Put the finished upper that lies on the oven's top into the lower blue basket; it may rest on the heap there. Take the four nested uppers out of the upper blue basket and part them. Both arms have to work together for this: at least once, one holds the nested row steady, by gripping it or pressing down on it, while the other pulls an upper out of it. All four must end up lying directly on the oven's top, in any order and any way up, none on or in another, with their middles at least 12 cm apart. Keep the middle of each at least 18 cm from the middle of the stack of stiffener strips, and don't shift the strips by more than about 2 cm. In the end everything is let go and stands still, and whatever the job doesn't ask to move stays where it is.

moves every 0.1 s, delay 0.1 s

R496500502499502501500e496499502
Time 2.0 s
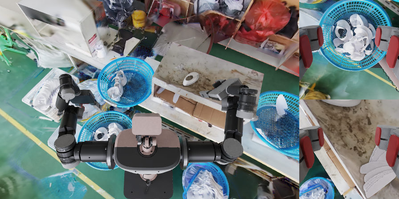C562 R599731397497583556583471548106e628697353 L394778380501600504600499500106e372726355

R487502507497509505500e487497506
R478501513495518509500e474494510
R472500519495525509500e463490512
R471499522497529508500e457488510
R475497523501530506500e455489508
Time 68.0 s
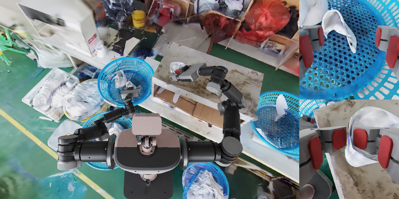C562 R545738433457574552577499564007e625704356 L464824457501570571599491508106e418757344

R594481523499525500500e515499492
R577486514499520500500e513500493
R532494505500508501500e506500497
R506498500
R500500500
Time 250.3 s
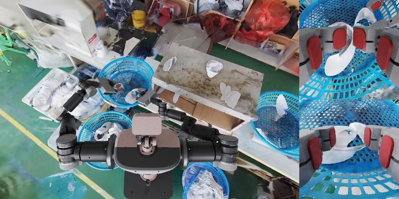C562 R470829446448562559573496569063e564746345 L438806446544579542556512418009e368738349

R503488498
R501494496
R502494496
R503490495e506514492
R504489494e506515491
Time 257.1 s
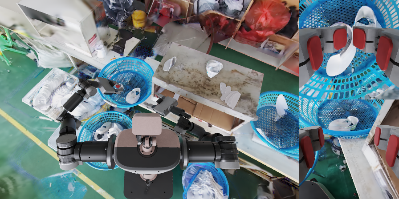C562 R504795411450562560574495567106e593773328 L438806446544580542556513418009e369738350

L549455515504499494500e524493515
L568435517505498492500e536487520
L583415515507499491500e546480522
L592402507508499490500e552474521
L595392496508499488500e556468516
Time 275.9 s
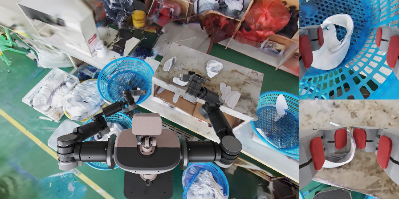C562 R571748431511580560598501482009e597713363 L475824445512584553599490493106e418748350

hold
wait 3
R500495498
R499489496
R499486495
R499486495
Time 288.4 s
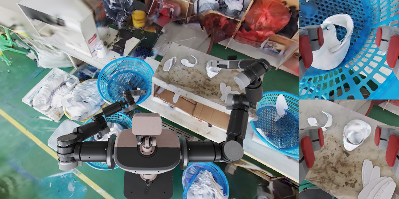C562 R614705428500575567600500500106e629685348 L475824445512584553599490493106e419749350

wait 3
L501506501502499501469
L501512502503498503469
L500510501502499502500
L500509502501499501479
L501512503501499501476e511504493
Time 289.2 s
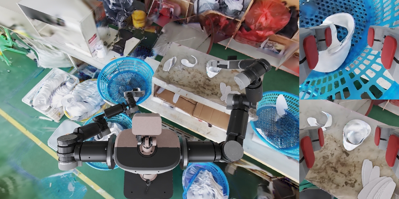C562 R614706428500575567600500500106e629685348 L475827447509582556600493495065e421750349

L502510503e511505492
L502513501500500500496
L502513503500500500494
L501513504
L501512504
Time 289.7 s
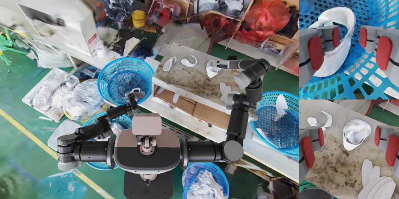C562 R614706428500575567600500500106e629685348 L476834448508582557600493495044e424750347

L501511504
L501511504
L501506502
L500501500500500500467
L500500500500500500465
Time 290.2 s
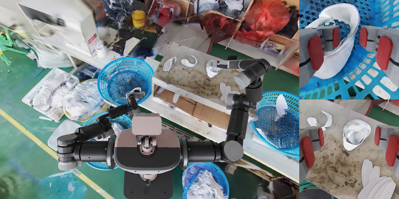C562 R614706428500575567600500500106e629685348 L477837451508581558600494494032e426748347

L500501500500499500494
L500501500500499500508
hold
hold
hold
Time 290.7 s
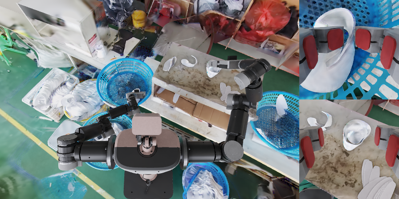C562 R614706428500575567600500500106e629685348 L477838451508581558600494495009e427748347

hold
hold
L499494500
L499488501
L499486501
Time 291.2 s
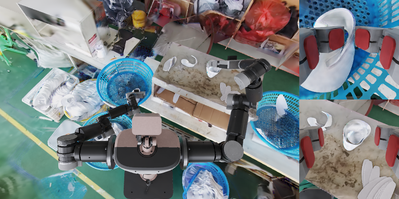C562 R614706428500575567600500500106e629685348 L476837450507581558600494496009e426748347

L499487501
L499487502
L499487502
L499486502
L499487501
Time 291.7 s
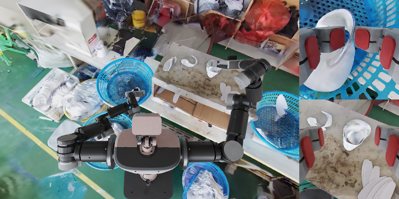C562 R614706428500575567600500500106e629685348 L476832450507582557600494496009e425748348

L500492501
hold
hold
hold
L500496502e499500501
L502485505501501499500e497497503
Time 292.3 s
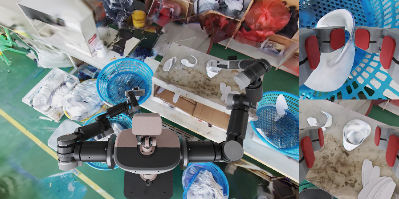C562 R614706428500575567600500500106e629685348 L476828450507582557600493496009e425747349

L505470510503501497500e495495505
L508456513504501496500e494491507
L510442514505503496500e494487510
L512430514506504495500e492484511
L513420511507505494500e491482512
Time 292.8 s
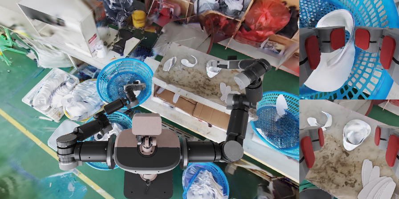C562 R614706428500575567600500500106e629685348 L480806456514577562599488492009e422742352

L514411506508507494500e489479512
L513406499509509495500e488477512
L512403492511510496500e488476511
L511402484512512497500e488474511
L508407476512513499500e488473509
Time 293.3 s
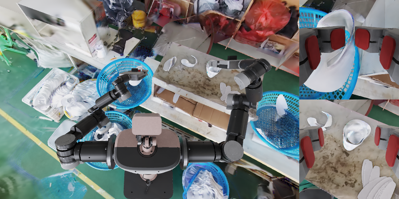C562 R614706428500575567600500500106e629685348 L487757455532565569595481474009e416731358

L506409470514513500500e488472508
L504416464515513501500e488473506
L500427462514512503500e489474505
L497437462514512504500e491475503
L495446463514511505500e491479502
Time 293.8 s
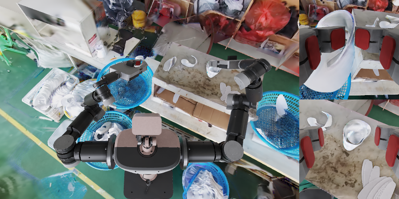C562 R614706428500575567600500500106e629685348 L489713437548548574585494448009e410717362

L494457468512508505500e493481501
L495467474510506504500e494484500
L496477480508505503500e495490500
L497488489505503502500e497495500
L499496497e499498500
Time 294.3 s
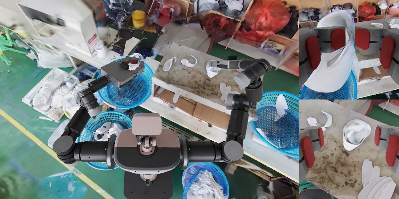C562 R614705428500575567600500500106e629685348 L486695422555537575578510438009e407709363

hold
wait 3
L504501500e501499500
L514504499499503501500e503500500
L527509498498506502500e506500499
L540514498497508502500e509501499
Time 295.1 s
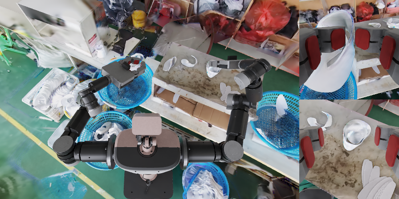C562 R614705428500575567600500500106e629685348 L490695422557538573575512435009e408708363

L549519497496510502500e511502499
L555523495496511502500e513502498
L561526494495512502500e515502498
L563527494495512501500e516501497
L563527494495511499500e516502497
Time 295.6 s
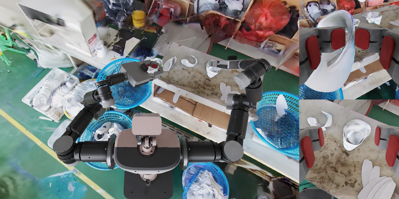C562 R614705428500575567600500500106e629685348 L520705419569544557560509420009e414709362

L560527495495510498500e517503496
L557526496495510497500e517503496
L551524498496508496500e516502495
L544521503497505495500e514502495
L538518505498504495500e514501495
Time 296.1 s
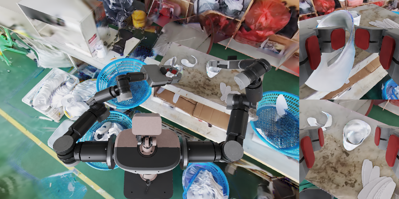C562 R614705428500575567600500500106e629685348 L551718418580544540545500411009e423710359

L530516507498503496500e513500495
L524513508499502496500e512500495
L518509507499501497500e509501496
L512507506499500498500e507500497
L506504505e502501499
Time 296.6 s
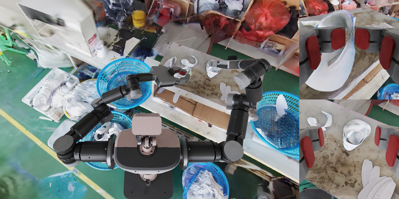C562 R614705428500575567600500500106e629685348 L565725421585539536541494409009e429710357

L502502502e500501500
hold
hold
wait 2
L504505501
L507509503
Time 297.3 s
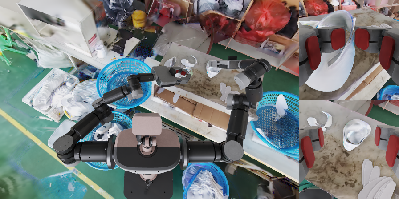C562 R614705428500575567600500500106e629685348 L566726422585538536541494409009e430710356

L507510503e509507496
Re501502500 L504505501e503504498
L504506500
Re501502500 L502506501e498501501
L503508501
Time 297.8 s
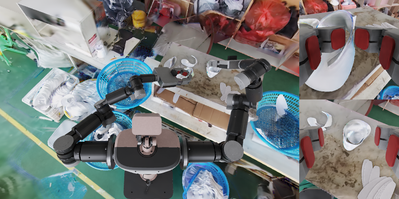C562 R614705428500575567600500500106e629685348 L569730423586538535540493409009e433711355

L502506501
L500507500
L500510500
L500512501
L500511500
